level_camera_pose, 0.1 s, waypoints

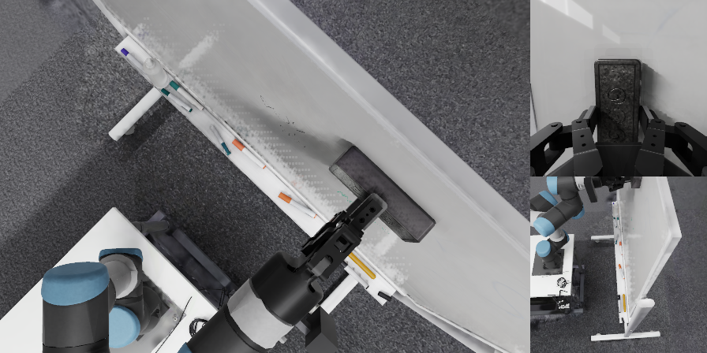R 115 526 1, 69 -15 71, 10 99 10, 49. Camera 1471, 0 100 7, 100 0 0
R529632250569485571510599510049

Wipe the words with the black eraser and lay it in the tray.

R527632249569485571510599511009
